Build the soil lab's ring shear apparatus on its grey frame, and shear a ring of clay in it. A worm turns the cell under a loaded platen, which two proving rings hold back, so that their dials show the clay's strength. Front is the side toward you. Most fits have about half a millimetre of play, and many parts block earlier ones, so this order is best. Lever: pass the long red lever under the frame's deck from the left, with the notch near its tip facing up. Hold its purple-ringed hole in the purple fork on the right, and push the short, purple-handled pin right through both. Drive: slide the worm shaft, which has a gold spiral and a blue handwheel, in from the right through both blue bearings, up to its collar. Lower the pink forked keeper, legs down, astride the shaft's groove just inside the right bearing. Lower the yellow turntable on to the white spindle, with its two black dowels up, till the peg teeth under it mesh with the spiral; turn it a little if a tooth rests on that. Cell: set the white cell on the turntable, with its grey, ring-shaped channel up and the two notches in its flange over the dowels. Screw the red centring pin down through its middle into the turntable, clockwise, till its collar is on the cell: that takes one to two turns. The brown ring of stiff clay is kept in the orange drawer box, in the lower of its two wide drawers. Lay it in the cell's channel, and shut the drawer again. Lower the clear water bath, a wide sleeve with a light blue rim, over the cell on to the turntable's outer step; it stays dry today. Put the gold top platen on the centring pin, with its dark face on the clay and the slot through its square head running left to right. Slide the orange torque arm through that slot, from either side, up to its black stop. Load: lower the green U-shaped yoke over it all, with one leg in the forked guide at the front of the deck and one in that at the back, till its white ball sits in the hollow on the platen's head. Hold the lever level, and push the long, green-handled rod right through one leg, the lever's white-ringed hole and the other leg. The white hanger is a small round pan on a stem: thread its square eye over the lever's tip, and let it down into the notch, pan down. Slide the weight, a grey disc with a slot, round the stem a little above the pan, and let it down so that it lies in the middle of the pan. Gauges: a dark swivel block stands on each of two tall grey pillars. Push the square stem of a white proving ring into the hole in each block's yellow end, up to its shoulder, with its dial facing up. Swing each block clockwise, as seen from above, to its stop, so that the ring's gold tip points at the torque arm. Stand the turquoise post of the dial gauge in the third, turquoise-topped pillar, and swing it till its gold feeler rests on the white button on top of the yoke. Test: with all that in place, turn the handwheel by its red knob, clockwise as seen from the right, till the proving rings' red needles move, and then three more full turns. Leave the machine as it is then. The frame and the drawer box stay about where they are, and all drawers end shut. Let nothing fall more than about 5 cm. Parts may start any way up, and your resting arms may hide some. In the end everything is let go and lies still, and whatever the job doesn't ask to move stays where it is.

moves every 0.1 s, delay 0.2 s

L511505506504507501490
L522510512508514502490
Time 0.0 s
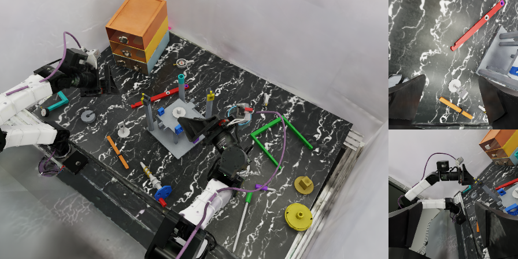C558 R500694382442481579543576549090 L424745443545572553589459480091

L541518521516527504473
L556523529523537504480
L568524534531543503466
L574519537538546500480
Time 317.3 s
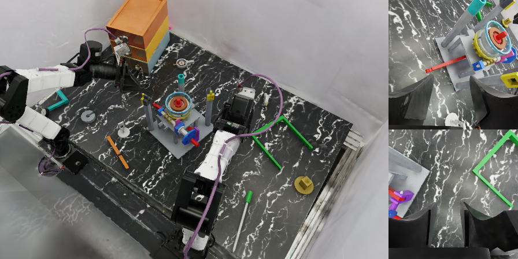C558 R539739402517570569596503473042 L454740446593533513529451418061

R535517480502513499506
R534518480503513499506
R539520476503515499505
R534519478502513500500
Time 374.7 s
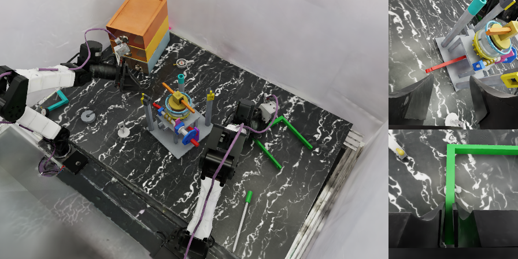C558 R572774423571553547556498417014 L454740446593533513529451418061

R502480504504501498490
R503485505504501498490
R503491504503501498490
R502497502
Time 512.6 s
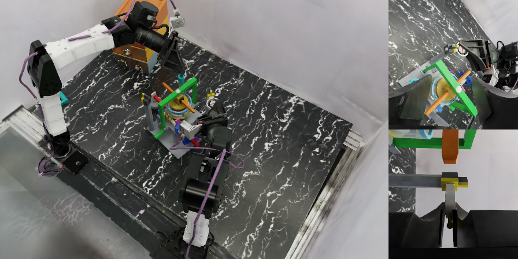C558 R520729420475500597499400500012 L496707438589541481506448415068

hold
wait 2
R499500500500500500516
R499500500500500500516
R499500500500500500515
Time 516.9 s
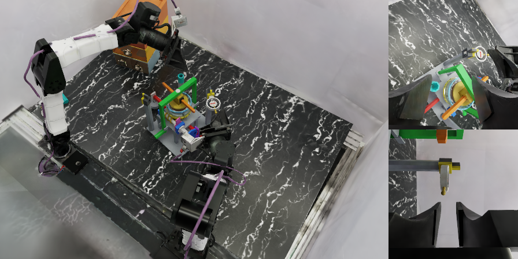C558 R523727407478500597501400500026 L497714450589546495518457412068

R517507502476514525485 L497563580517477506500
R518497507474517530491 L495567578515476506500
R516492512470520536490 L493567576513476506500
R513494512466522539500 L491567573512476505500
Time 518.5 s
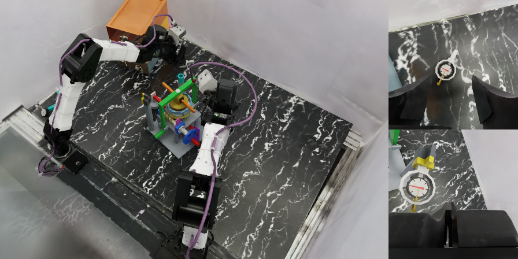C558 R530725419505555583573442535000 L489760504565550557566499425068

R483510495 L493516506500497502500
R482502494 L494512504
R481497494 L497505503
R479494494 L500498501
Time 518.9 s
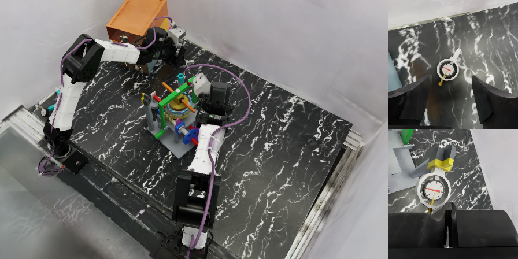C558 R526729418505559581574444537000 L488764505563550559568500426068

R478494497 L501496500
R478496498 L501496499
R480498500 L501497499
R482499500 L501497499
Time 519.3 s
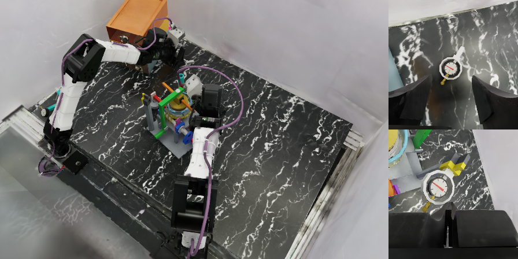C558 R521729416504558581574443537000 L487765506562551559569501427068

R485498501 L501497499
R487497502 L501497499
R489497503 L501497499
R490496504 L501497499
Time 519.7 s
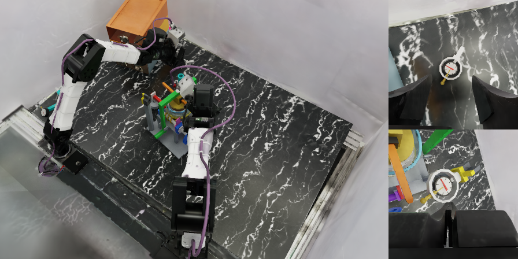C558 R516729416504558581574444537000 L487765506562551559569501427068

R492496506 L501497499
R493496507 L501497499
R494496507 L501497499
R495496507 L501497499
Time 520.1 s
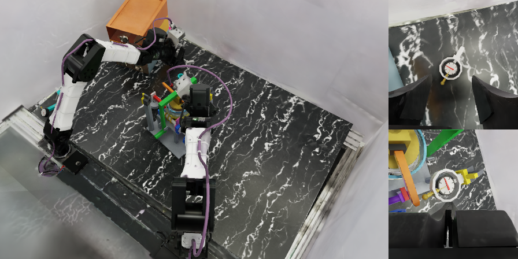C558 R514729416505558581574444537000 L487765506562551559569501427068

R495496507 L501497499
R496496507 L501497499
R496496507 L501498499
R496496507 L500498500
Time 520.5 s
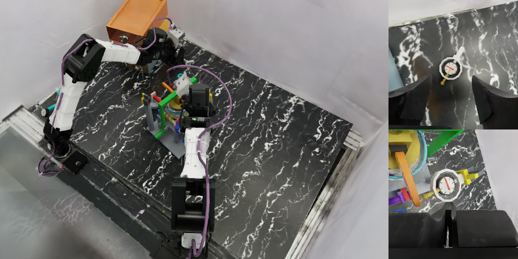C558 R514729416505558581574444536000 L487765506562551559569501427068

R498496506 L500498500
R500497503 L500498500
R499497502 L500498500
R498497502 L500498500
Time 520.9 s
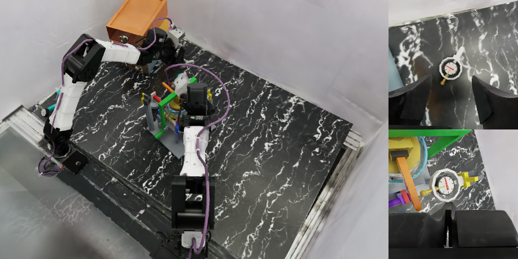C558 R513729417506558581574443536000 L487765506562551559569501427068

R498497502 L500498500
R498498502 L500498500
R499499501 L500498500
L500498500
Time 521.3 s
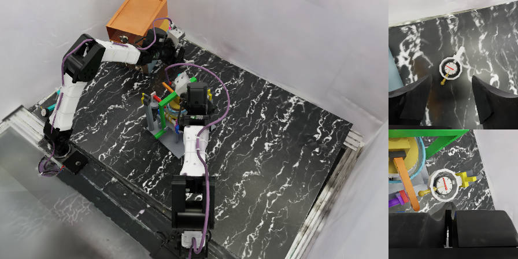C558 R513728418507558581574442535000 L487765506562551559569501427068

R498501500
R498501500
R498501500
R498501500
hold
hold
L500498500
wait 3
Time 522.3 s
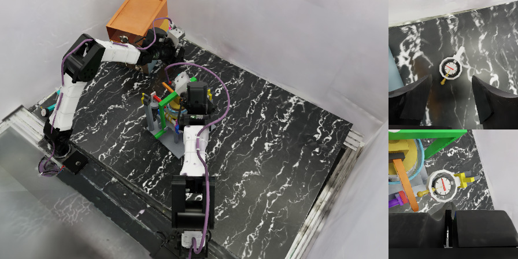C558 R513728418507558581574442535000 L487765506562551560569501427068

hold
hold
R500501494 L503509504500500499511
R502501489 L506516509500499499511
R504494485 L508524512500499499510
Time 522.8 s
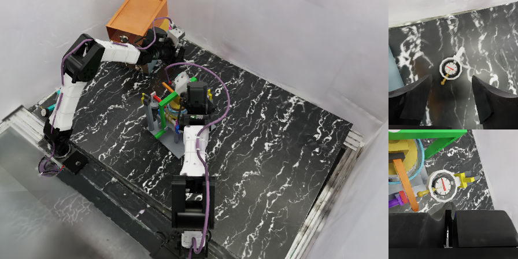C558 R513728418507558581573442535000 L487764506562551560569501427069

R505487482 L511531514
R505483480499499499514 L510539513
R506483477497499498505 L508543510
R499492472495498495506 L507537509
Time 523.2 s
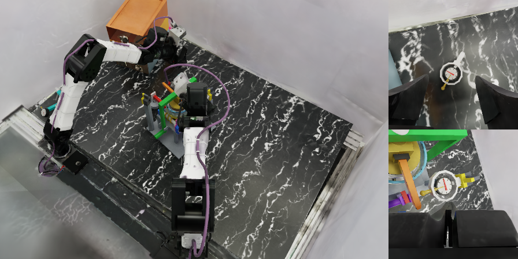C558 R512726417504556583573442536000 L489765508563549560569501427080

R493499468493497492500 L508528509
R478505461493494490508 L507520508
R465513453492492488508 L506517507
R455518448492491488515 L504517505
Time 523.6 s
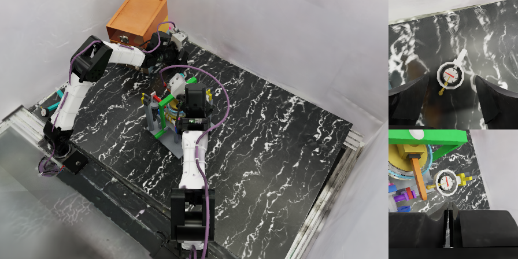C558 R508722413499555583570440540004 L490772509562551559569501427080

R452516450493492489510 L504518504
R452514456494493489517 L503519504
R454514462495493489511 L503519503
R458520472494493486509 L502518502499500500460
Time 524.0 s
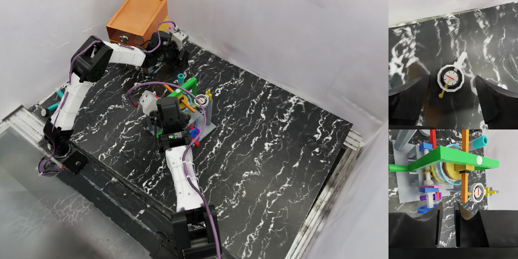C558 R486723402486557581556437554020 L491772510563550560569501427080

R461525480494493484500 L500513501499500500460
R467528490495494483500 L501495501500500499460
R471529498496495482500 L499485500499500500460
R482519503499497485500 L499480500499500500460
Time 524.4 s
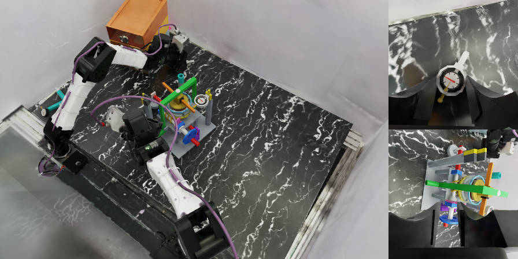C558 R464726393476559577540434564030 L491775511563549560569501427048

R489506507502499489500 L498474500499499500460
R500495509504502493500 L498475500
R508490509505505495500 L498476499
R513491507504506495500 L499475500
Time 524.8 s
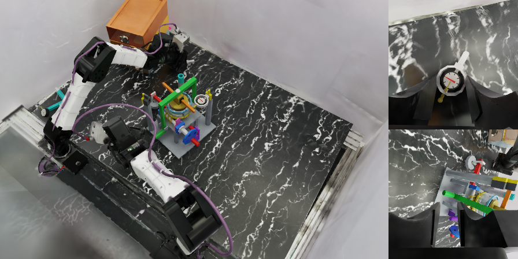C558 R453736392474566570525434571030 L491775511562551560569501427048

R514493506503506495500 L499475500
R514494505502506495500 L499475500
R514495505502506495500 L499475500
R513496504501505496500 L500475500
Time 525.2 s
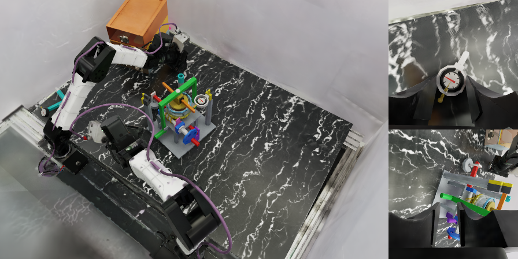C558 R452734393475565572525432570030 L491775510562551559569501427048

R512500501500504496500 L501477501
R509503499499503496500 L501483502
R506504498498501497500 L501494501
R503503498 L500504500
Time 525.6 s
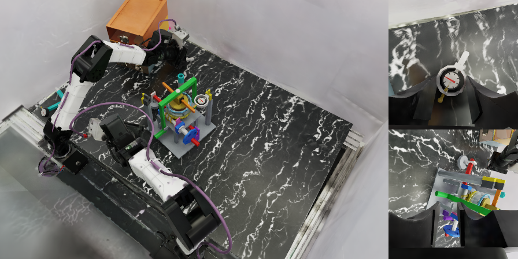C558 R454732394478563574525430567030 L491769510562550560569500428048

R501502499 L499509499
L499508499
L499508499
L499508500
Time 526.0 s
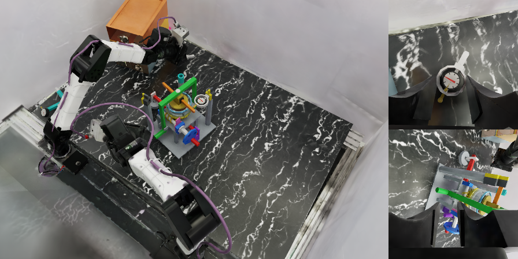C558 R455733393481565574524430568030 L491767511563549560569500428048

L499508500
L499508500
L499507500
L499507500
L499506490497501502490
L500506480494502503490
L497495464494507505490
L493484451494511507490
L486463438497517507490
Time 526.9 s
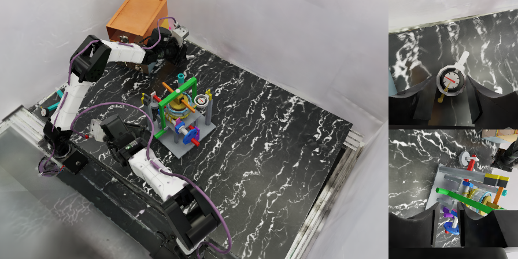C558 R455733393480565573524431568030 L491768510562551560569500428048

L486439433501523505490
L480429431505527502490
L473433432505529501490
L464450431504529501490
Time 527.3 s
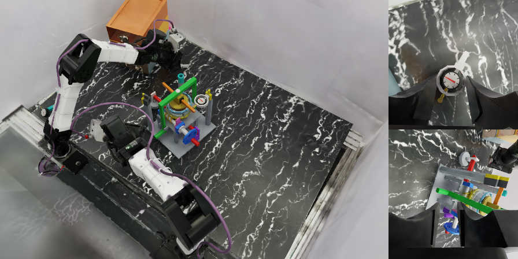C558 R455733393480565573524431568030 L485762495564559549561499421048

L457464431502529502490
L452474430499527500490
L446477432498525499490
L446477432497524496490
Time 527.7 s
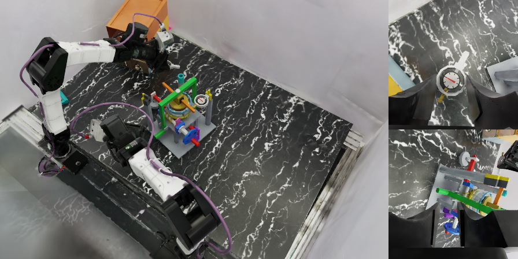C558 R455733393480565573524431568030 L475744476576555535540502409048

L448477429496523495490
L453480427496524496490
L456484425497523497490
L463490429498522499490
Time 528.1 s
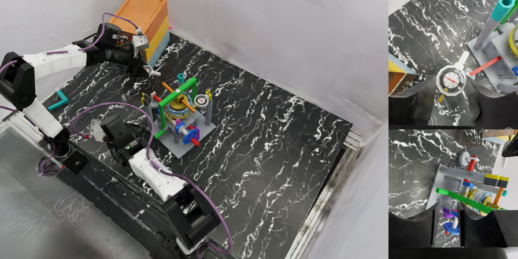C558 R455733393480565573524431568030 L458734460583552522525501403048

L469496434498521500490
L478502446498517501490
L485507456497514502490
L495511466496510502490
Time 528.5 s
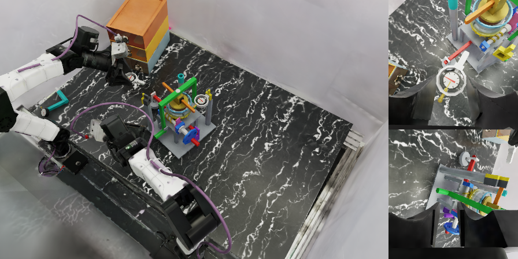C558 R455733393480565573524431568030 L448726443587548510509503400048

L503512472496508502490
L507511478496507502490
L507510482497505502490
L505508488497503501490
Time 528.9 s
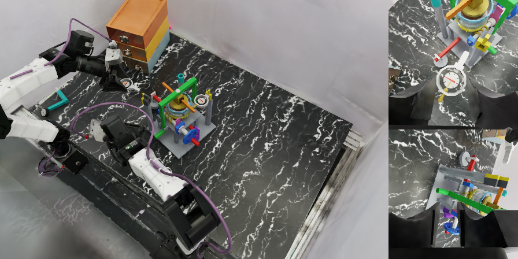C558 R455733393480565573524431568030 L446726436588548504502504400048

L504508491497501501490
L503507492
L502507493
L501506494
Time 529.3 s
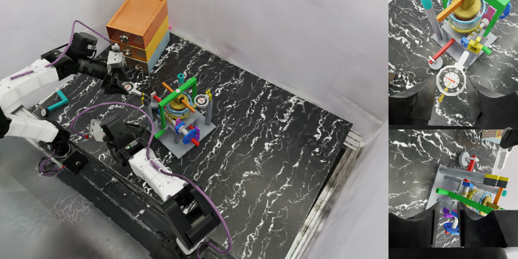C558 R455733393480565573524431568030 L447726433587549501500502400048

L501506495
L501506494
L501505495
L501503496
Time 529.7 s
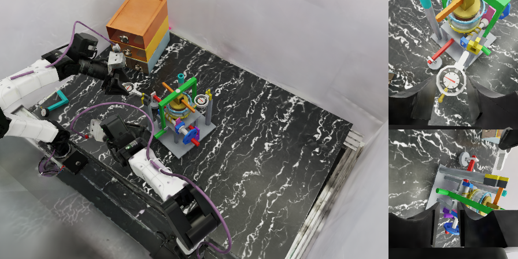C558 R455733393480565573524431568030 L448727433587549501500501400048

hold
hold
hold
hold
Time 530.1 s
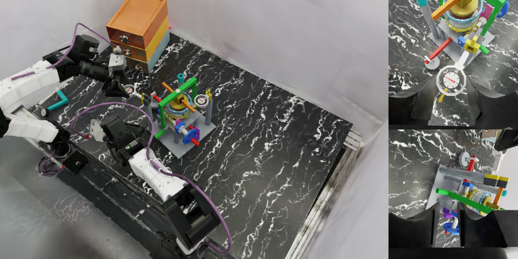C558 R455733393480565573524431568030 L448728432587549500499500400048

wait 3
L501500498
L501500497
L502501497
L502500498
hold
L502500500
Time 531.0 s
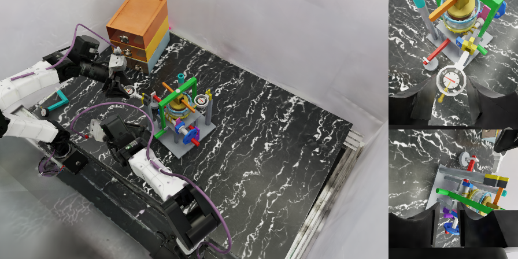C558 R455733393480565573524431568030 L448728431587549499498500400048

L502500501
L502500500
L502500500
L503500501
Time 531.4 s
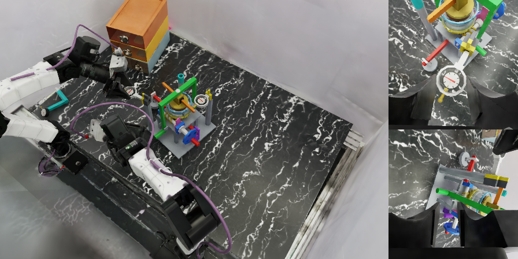C558 R455733393480565573524431568030 L449728430587549498498500400048

L503500500
L503500500
L503501500
L503501499
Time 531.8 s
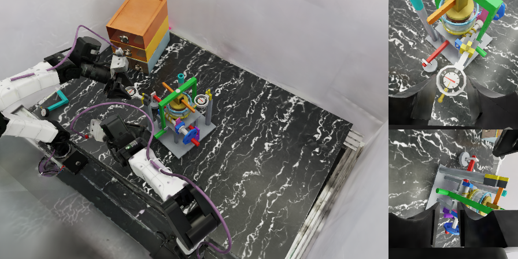C558 R455733393480565573524431568030 L450728430587549499498501400048

L503501499
L503501499
L503501499
L502501500
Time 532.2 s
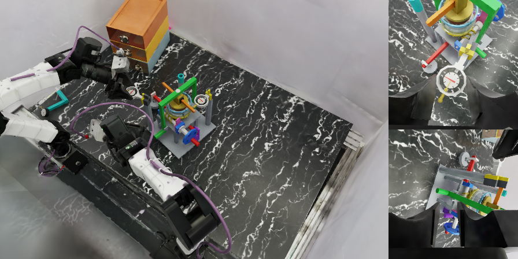C558 R455733393480565573524431568030 L451728429587549499499501400048

hold
hold
hold
hold
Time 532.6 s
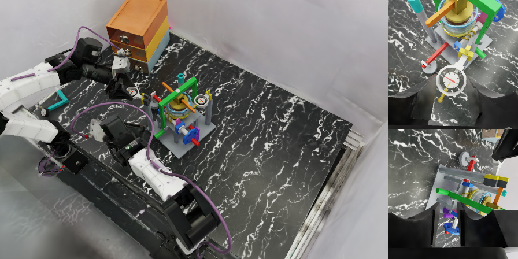C558 R455733393480565573524431568030 L451728429587549500499501400048

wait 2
L502501499
L504501498
L505501498
L505501498499500500490
L505501497
L505501497
L504501497
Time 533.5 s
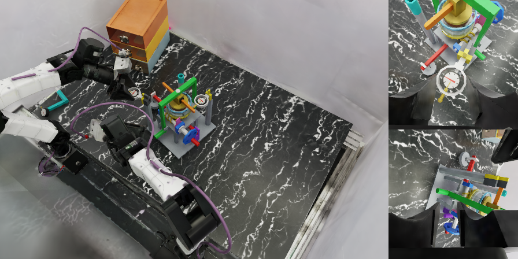C558 R455733393480565573524431568030 L453728429587549499499501400048

L504501498
L504501498
L504501498
L504501498
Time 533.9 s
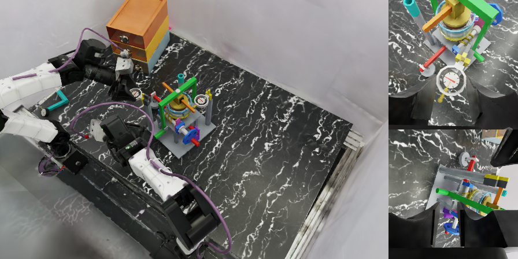C558 R455733393480565573524431568030 L454728428587549499499500400048

L503500498
L502500499
L502500499
L502500499
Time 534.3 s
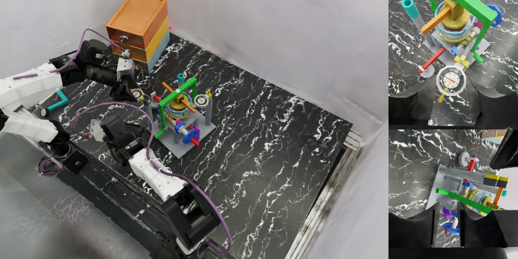C558 R455733393480565573524431568030 L455728427587549499499500400048

L502500499
L502500499
L502500499
L502500499
L502500499
L502500499
L502500499
L502500499
L502500499
L502500499
L502500499500500500515
L502500499500500500515
L502500499500500500515
